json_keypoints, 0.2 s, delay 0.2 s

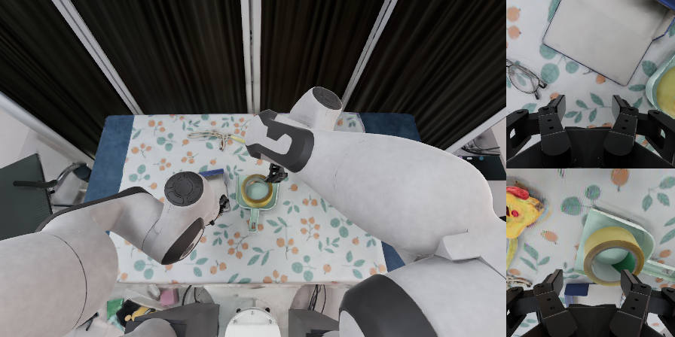R 501 -40 116, -9 36 -93, -97 -23 0, 66. L 345 116 86, 6 4 -100, 66 -75 1, 54. Camera 173 -44 871, 39 5 -92, 6 -100 -3
{"right": {"points": [511.2, -83.3, 226.9, 542.7, -29.9, 115.5, 459.0, -49.5, 115.7]}, "left": {"points": [338.3, 111.6, 205.9, 369.7, 88.2, 86.6, 321.0, 143.7, 85.8]}}

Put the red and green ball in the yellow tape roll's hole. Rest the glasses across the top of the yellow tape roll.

{"right": {"points": [511.2, -83.6, 226.9, 542.7, -30.0, 115.6, 458.9, -49.6, 115.7]}, "left": {"points": [312.2, 211.5, 196.1, 347.8, 209.4, 75.6, 274.3, 219.3, 76.5]}}
